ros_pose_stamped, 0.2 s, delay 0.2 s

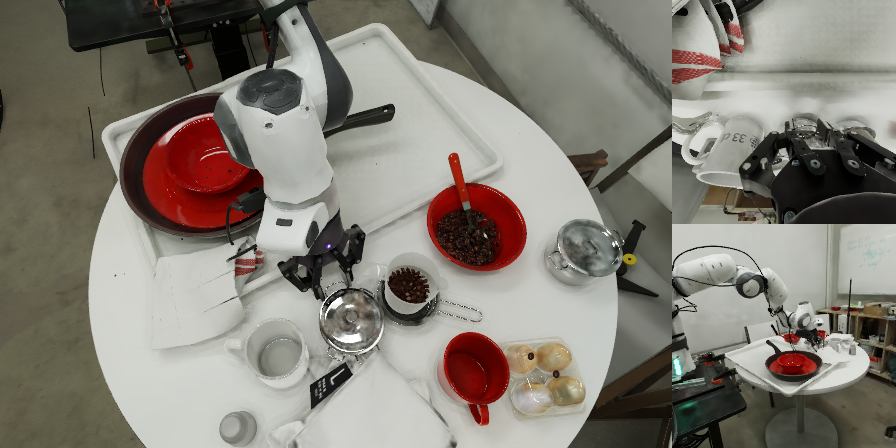R 818 35 38, 37 7 -93, -19 98 0, 44. Camera 1028 -34 688, -43 15 -89, 31 95 1
pose: {position: {x: 0.8176, y: 0.0353, z: 0.0384}, orientation: {x: -0.094, y: 0.977, z: 0.020, w: 0.189}}
gripper: {position: 0.0438}

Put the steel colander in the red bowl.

pose: {position: {x: 0.8183, y: 0.0329, z: 0.0375}, orientation: {x: -0.089, y: 0.978, z: 0.016, w: 0.187}}
gripper: {position: 0.0444}
